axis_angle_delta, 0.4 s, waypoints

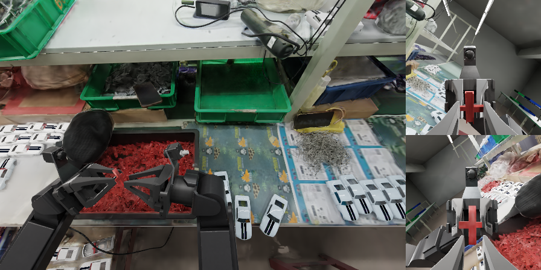R 583 -112 283, 14 99 8, 82 -7 -56, 18. L 589 -76 292, 14 -94 32, -83 7 56, 24. Camera 484 -276 634, 52 3 -85, 0 -100 -4

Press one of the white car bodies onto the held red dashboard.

right position: -0.9 -6.1 -1.2; rotation: -0.59 0.09 -0.80 11.0; gripper: 6.3
left position: 0.1 0.2 -0.1; rotation: -0.86 0.30 0.42 0.4; gripper: 1.1
